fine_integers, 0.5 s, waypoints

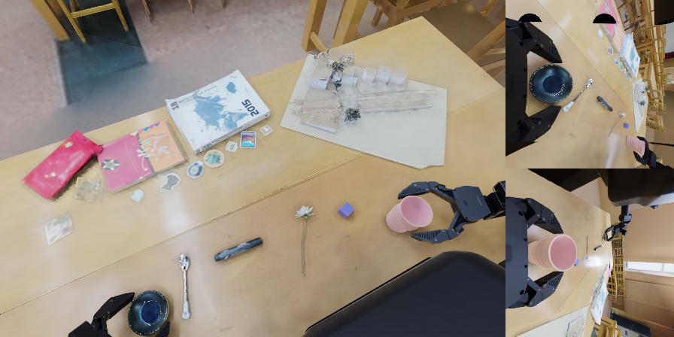R 163 -360 63, 34 85 -41, 93 -37 0, 95. L 252 285 18, 35 -61 -71, -86 -50 0, 105. Camera 166 66 741, 39 -19 -90, -45 -90 0
16296,-35952,6304,-18343,-12477,-11929,9533,25200,28545,1763,22536,-12947,9276,10474

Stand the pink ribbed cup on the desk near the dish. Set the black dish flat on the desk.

16365,-35949,6309,-18371,-12444,-11958,3654,25218,28562,2127,22490,-12914,9273,5209
